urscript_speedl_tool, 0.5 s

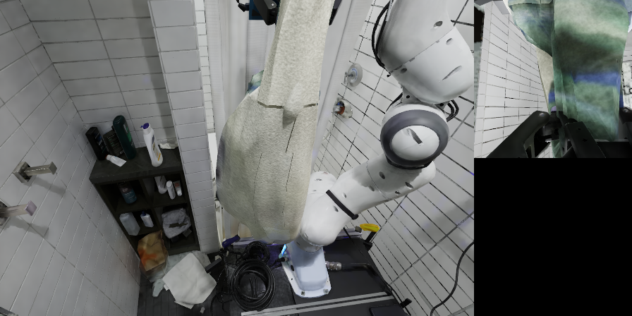R 88 73 343, -6 50 -87, 100 -1 -7, 34. Camera 906, 0 65 76, 100 0 0

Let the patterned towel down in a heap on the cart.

speedl(in_tool([0.091, 0.007, 0.085, -0.11, 0.02, -0.05]), a=5)
rq_move(255)
